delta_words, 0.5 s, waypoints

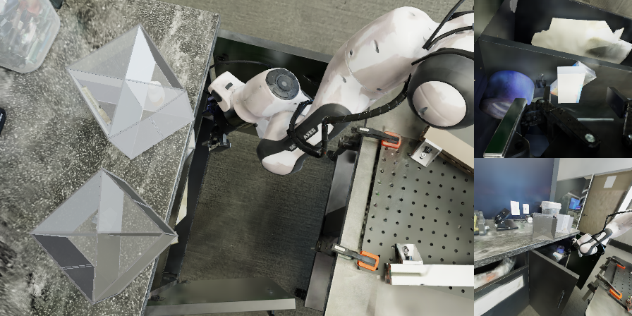R -81 1096 310, -50 86 -2, 3 -1 -100, 78. Camera 1208, 0 98 21, 100 0 0

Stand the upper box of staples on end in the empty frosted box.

R left 40 down 78 near 3 ccw 3 tipright 1 open 1
